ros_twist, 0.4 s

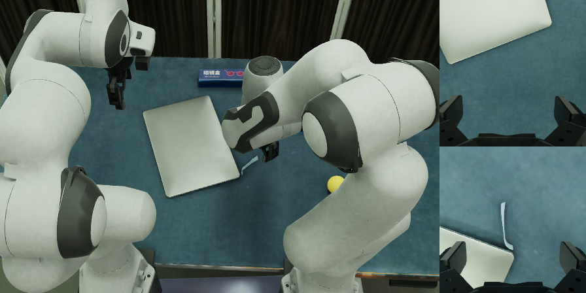R 328 -76 109, 0 0 -100, -73 -68 0, 85. L 329 243 320, -1 1 -100, -100 0 1, 85. Camera -425 -32 1286, 54 4 -84, 7 -100 0

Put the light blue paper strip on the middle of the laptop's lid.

right_twist: {linear: {x: 0.001, y: -0.003, z: 0.000}, angular: {x: 0.00, y: 0.00, z: -0.01}}
right_gripper: {position: 0.085}
left_twist: {linear: {x: 0.000, y: 0.000, z: 0.000}, angular: {x: 0.00, y: 0.00, z: 0.00}}
left_gripper: {position: 0.085}
